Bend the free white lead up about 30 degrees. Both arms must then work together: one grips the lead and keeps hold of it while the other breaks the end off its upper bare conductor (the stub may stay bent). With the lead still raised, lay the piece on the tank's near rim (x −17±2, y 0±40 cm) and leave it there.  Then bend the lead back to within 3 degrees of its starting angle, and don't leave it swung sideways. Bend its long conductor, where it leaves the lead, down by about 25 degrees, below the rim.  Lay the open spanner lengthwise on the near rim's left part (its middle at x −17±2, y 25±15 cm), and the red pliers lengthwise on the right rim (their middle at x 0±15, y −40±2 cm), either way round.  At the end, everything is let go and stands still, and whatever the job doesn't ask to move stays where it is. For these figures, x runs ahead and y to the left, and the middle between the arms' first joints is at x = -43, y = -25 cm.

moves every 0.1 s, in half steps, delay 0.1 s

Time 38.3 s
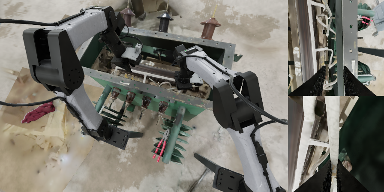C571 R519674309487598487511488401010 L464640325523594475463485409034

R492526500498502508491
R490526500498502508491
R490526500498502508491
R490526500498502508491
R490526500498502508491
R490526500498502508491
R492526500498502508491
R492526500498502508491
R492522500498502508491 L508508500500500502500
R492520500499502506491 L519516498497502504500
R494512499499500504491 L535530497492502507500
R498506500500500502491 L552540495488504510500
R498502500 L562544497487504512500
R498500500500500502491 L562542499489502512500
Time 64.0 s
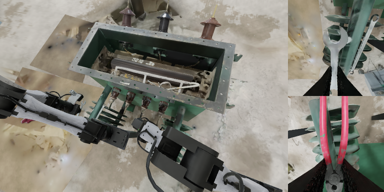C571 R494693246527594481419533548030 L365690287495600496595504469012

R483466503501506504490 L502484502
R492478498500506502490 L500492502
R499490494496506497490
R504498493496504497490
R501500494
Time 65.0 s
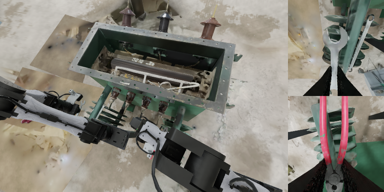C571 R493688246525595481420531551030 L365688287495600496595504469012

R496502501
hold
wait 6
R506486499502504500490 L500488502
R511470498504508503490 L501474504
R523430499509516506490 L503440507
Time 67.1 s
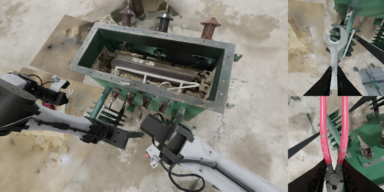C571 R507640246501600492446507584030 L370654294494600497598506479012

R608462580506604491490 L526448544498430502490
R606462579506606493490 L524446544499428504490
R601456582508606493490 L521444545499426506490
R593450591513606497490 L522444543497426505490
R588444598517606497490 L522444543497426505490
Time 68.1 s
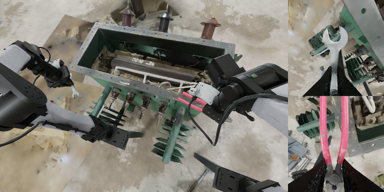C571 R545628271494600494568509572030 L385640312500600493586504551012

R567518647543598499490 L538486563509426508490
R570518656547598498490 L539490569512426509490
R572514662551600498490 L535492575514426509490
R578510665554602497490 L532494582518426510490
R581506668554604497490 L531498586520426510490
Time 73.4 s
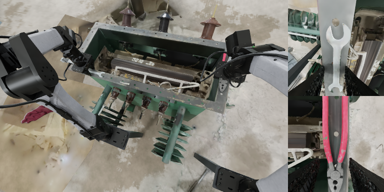C571 R568648311511596524594498467057 L402651331501599489532510594040

R500520480490500500500
R500512480492500500500 L500490498
R499502484492500500500 L500482498
R501484484492500500500 L500466498
R501466486494500501500 L500448498
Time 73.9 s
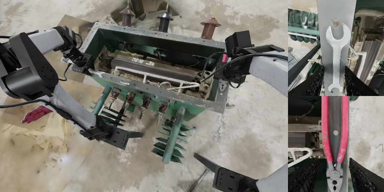C571 R568649310511597523594498467057 L402651331501599489532510594040

R499446487 L500430498
R497424495 L502412502
R495394497 L508388502
R495372493 L515372495
R493360484 L523362488
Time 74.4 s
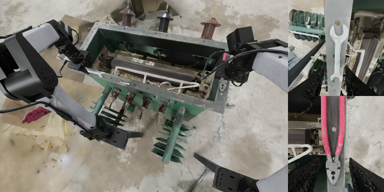C571 R568643308511597520594496467057 L402643332501599488532511594040

R495358476 L530360482
R494378470 L529376477
R494398468 L526394475
R494432468 L520426473
R495454474 L516448475
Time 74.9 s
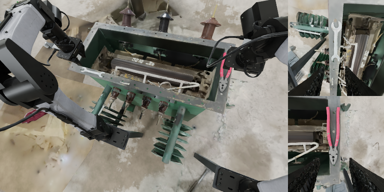C571 R567623308510597523594498467057 L405625332500599490532510594040

R494466480 L512460480
R495466487 L511462488
R493466492 L510462492
R493466494 L509464496
R495468497 L507466497
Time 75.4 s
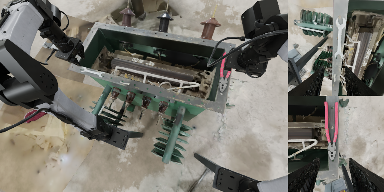C571 R567622306510598519594497467057 L406622330501599487532512594040

R498474498 L504478499
R500486498 L502492498
hold
R502506500 L502504502
R500506502 L502504502
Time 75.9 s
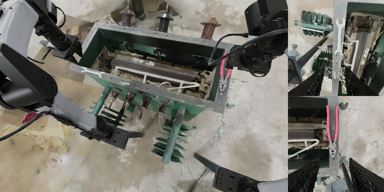C571 R567618305510597522594498467057 L407618329500599489532510594040

R500506502 L502504502
R500506502 L502504502
R500506502 L502504502
R500506502 L502504502
R500506502 L500504502
R500506502 L500504502
R500506500 L500504502
R500506500 L500504502
R500506500 L500504502
R500506498 L500504502
R500506498 L500504502
R500506500
R500504500 L500504502
R500504500
R500504500
R500504500
R500504500
R500504500
R500504500
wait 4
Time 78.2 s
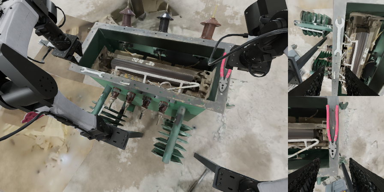C571 R567618305510597521594497467057 L407618330500599490532510594040

done
